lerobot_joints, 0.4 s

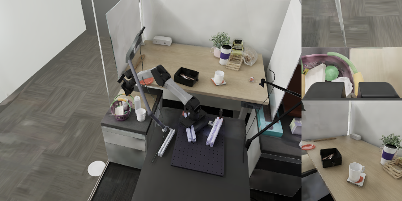R joints 10 159 125 -19 -14 -19, 601 132 132, 53 34 -78, 55 -84 1, 0. Camera -665 928 1354, 58 -48 -66, -65 -76 -1
{"j1.pos": 9.9, "j2.pos": 159.1, "j3.pos": 125.1, "j4.pos": -19.3, "j5.pos": -13.8, "j6.pos": -19.2, "grip.pos": 0}

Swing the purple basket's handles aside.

{"j1.pos": 9.3, "j2.pos": 162.8, "j3.pos": 127.9, "j4.pos": -19.3, "j5.pos": -14.9, "j6.pos": -19.6, "grip.pos": 0}
